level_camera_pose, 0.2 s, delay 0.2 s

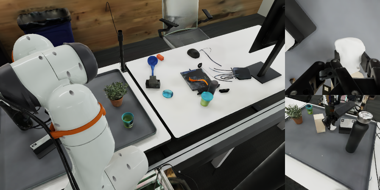R -475 799 617, 0 100 0, -16 0 99, 39. Camera 892, 0 73 68, 100 0 0
R381700404500600500484500599039

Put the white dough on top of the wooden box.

R393678409500600500484500599000
